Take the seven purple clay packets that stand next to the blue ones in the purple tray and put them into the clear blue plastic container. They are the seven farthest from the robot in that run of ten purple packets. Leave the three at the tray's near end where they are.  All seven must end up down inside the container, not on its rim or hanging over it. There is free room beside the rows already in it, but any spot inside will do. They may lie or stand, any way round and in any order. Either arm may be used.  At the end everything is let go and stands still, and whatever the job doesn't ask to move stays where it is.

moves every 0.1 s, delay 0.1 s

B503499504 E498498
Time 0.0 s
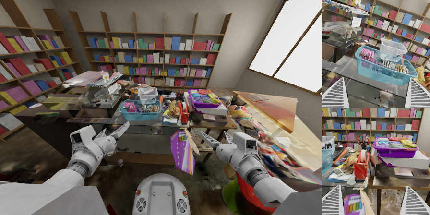C537 R572604334499536593600502500119e551561171 L443598337502535594594468510119e458562171 E500539

B506499510
B509498516
B512497518
B513496519
B514496519
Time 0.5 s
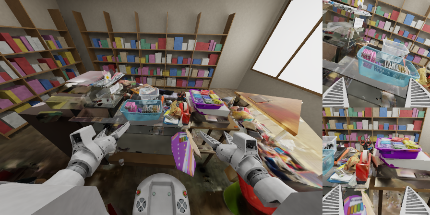C537 R571604335498536593600502501119e552561172 L443598337501535594594468511119e459562172 E500539

B514495520
B514495520
B514495520
B514495519
B514495519
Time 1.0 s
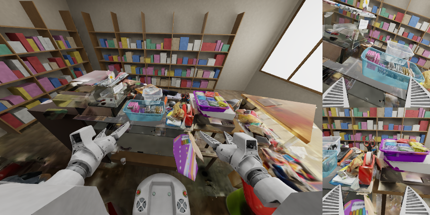C537 R574604331498536593600502501119e554561168 L446597334501535594594468511119e461561168 E500539

B514495519
B514495519
B514496519
B514496519
B514496519
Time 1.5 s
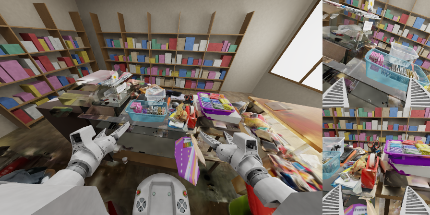C536 R573603335499536593600502500119e551559172 L444596338502535594594468510119e458560173 E500539

B514495520
B514495519
B514495520
B514495519
B514495519
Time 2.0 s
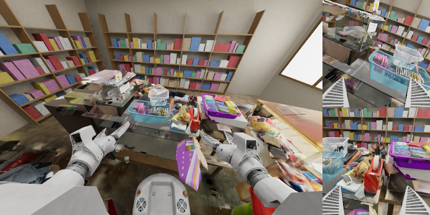C536 R573602337499536593600502501119e552559173 L445596339501535594594468511119e459560174 E500539

B514495519
B514495519
B514495520
B513495520
B513495520
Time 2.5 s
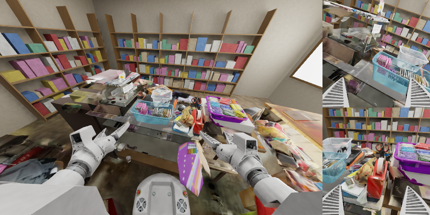C536 R575603336499536593600502501119e554559172 L447596339501535594594468510119e461560173 E500539

B513495519
B514495519
B514495519
B514495519
B514495520
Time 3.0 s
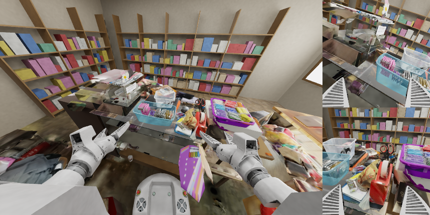C537 R573603334499536593600502500119e551560171 L445596338502535594594468510119e459560172 E500539

B514495519
B514495520
B514495519
B514495519
B514495520
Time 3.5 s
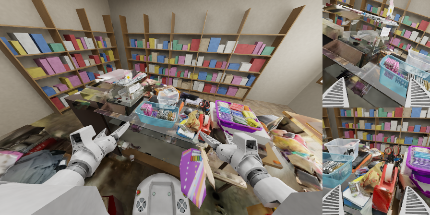C537 R571604340498536593600502502119e552560176 L442597341500535594594468512119e459561175 E500539

B514495519
B514495519
B514496519
B513496519
B514496520
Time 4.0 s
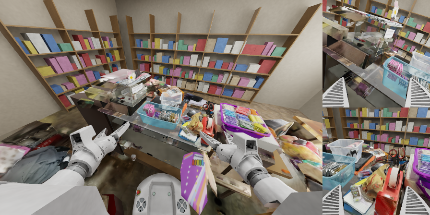C537 R571603335498536593600502501119e552559171 L443596337501535594594468511119e459560171 E500539

B514496520
B511497514
B508498508
B506499503
hold
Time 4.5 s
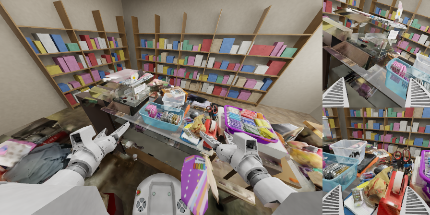C537 R569605331499536593600502500119e548563168 L441598334502535594594468510119e455562168 E500539

hold
hold
hold
R502495514498495500460
R503491528495490501460
R501482538496489501472
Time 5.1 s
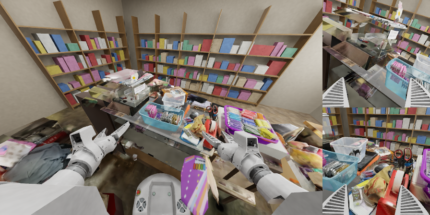C537 R571606335493542591600503507075e554573178 L441598334502535594594468510119e455562168 E500539

R501479540496487500495
R502479541495485500500
R503482533497489499500
R505481531496489498500
R505485531492485497500e609469565
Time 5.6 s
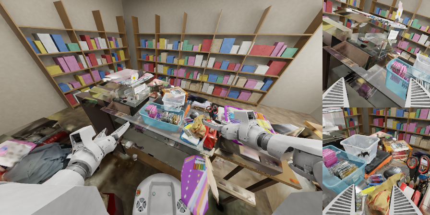C537 R570600350473549583596506528070e582595217 L441598334502535594594468510119e455562168 E500539

R513486532489483494500e613448565
R517484532488481492500e603432563
R521483529490482491500e584422551
R516486524491482491500e562419538
R513492517492483491500
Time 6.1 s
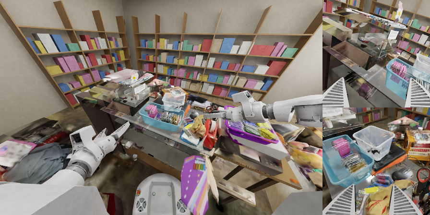C537 R573596361455566561584507554070e619571239 L441598334502535594594468510119e455562168 E500539

R514494514493484491500
R513495511494484491500
R514493510495484490500
R515493508495484490500
R517488511497484490500
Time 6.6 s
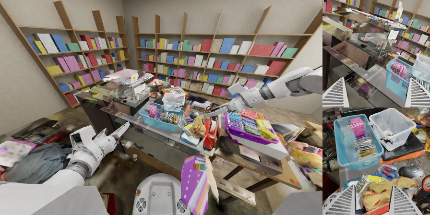C537 R578600361451579535566508575070e630545252 L441598334502535594594468510119e455562168 E500539

R515479514499481490500e493503545
R516476515500478489500e491502549
R513476513499475489500e495480544
R513476512500474489500e498455536
R520476509500473487500e499437530
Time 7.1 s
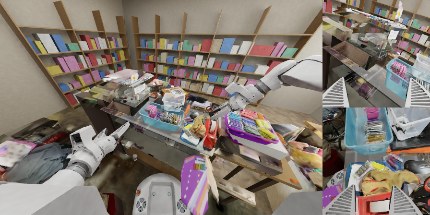C537 R581602362452586519547507588070e629542264 L441598334502535594594468510119e455562168 E500539

R527477506500471486500e497425527
R533477502501468484500e495412525
R542478498501465482500e493405524
R552478494502462479500e491401522
R562477491503461477500e489400520
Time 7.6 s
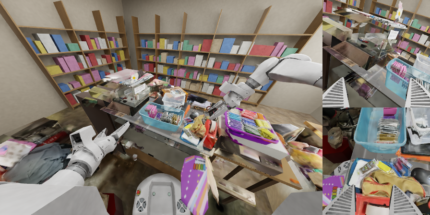C537 R577605362453588505525508597070e627531273 L441598334502535594594468510119e455562168 E500539

R566473492504469479500e491407512
R568470495504477481500e493418504
R563468500505485485500e495431499
R556470503506484486500e494447500
R539475507506481489500e493466505
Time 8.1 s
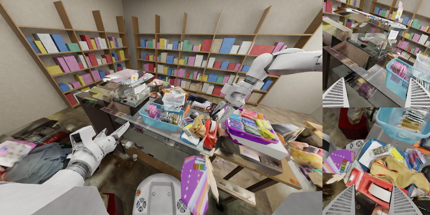C537 R594603357470595493495506600070e624513279 L441598334502535594594468510119e455562168 E500539

R520487504504481492500
R518500496501482493500
R518503493500482493500
R518503495501481493500
R518504495501481494500
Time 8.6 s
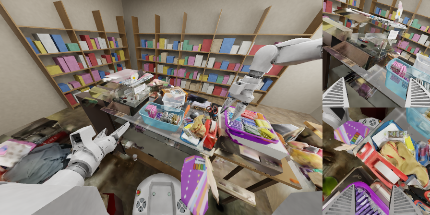C537 R604601356486598489462505592070e622504281 L441598334502535594594468510119e455562168 E500539

R518505493501482494500e496489503
R518506492501482494500e496487501
R518500498503481494500
R517501497502483495500
R514502495501486496500
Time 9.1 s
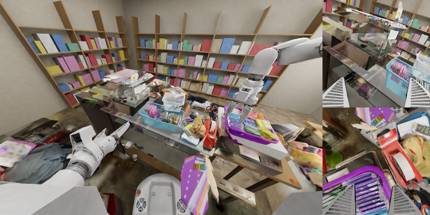C537 R614605352501599488435510575070e621502282 L441598334502535594594468510119e455562168 E500539

R512502496501489497500
R506501498501494499500
R504501499501495499500
R506501499501494498500e500494498
R506500498501495499500e500494497
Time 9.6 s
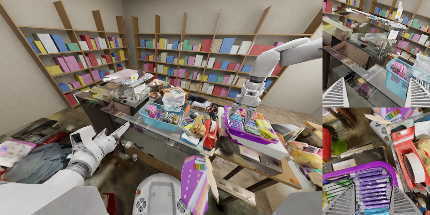C537 R618606350506599489426512566070e621502281 L441598334502535594594468510119e455562168 E500539

R505498500501495499500
R505499500501495499500
R504500500501496499500
R504500500501496499500
R503500500501497499500
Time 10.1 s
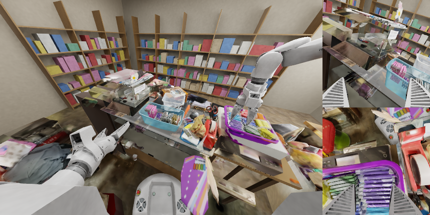C537 R621607349510599490421514559070e622500280 L441598334502535594594468510119e455562168 E500539

hold
hold
hold
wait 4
R500507499
R500513498
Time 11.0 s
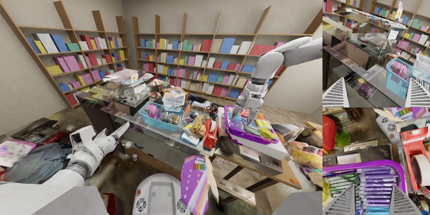C537 R621607349510599492420513559070e622501279 L441598334502535594594468510119e455562168 E500539

R500514497
R500513497
R500510497
R500507498
R501505498
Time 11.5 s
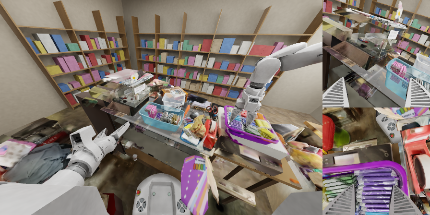C537 R621612349510599492420513559070e623503279 L441598334502535594594468510119e455562168 E500539

R503503497e504507496
R505502496e504508495
R504503494
R504501495
R504498496
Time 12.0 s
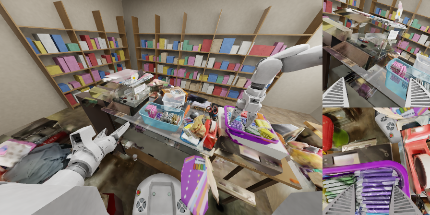C537 R621612349509599492420512559070e624504277 L441598334502535594594468510119e455562168 E500539

R501496498501500502500
R497496501504500505500
R495498503505500506500
R494500503504500506500
R495501502503500505500
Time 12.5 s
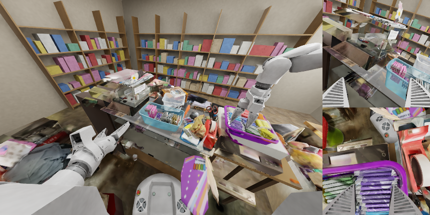C537 R620611349503600497420504559070e626506274 L441598334502535594594468510118e455562168 E500539

R498500501
hold
hold
hold
R500502500
R500504500
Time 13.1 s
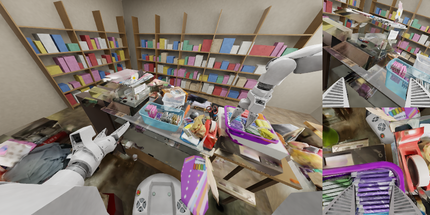C537 R620611349500600499420501559070e627507272 L441598334502535594594468510118e455562168 E500539

R499505500
R499507499
R500507499
R500507499
R499505500499500500495e500507502
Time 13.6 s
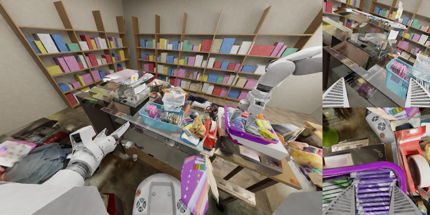C537 R620614349500600499419501559070e627508272 L441598334502535594594468510118e455562168 E500539

R499502500499500500495e500506502
R501504497499500500492
R500502498499500500492
R500502498499500500495
R500502498499500500495
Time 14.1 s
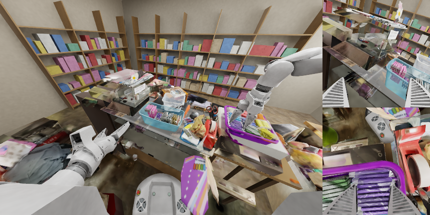C537 R620614350500600499419501559064e627509273 L441598334502535594594468510118e455562168 E500539

R500498498499500500506
R500495498
R500489499
R499485499
R499482499
